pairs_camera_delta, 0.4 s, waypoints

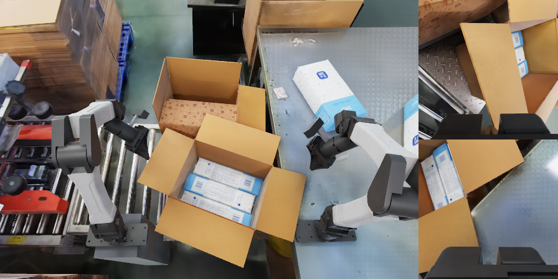R 380 105 901, -45 40 80, 64 -49 60, 0. L -242 70 946, 66 49 57, 59 13 -80, 0. Camera 1212, 0 -48 -88

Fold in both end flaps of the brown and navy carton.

R: position x=+9 y=+22 z=-9 rotation rx=-7.3 ry=+2.2 rz=+18.7 | L: position x=+43 y=-15 z=-49 rotation rx=+0.9 ry=-0.3 rz=-0.9
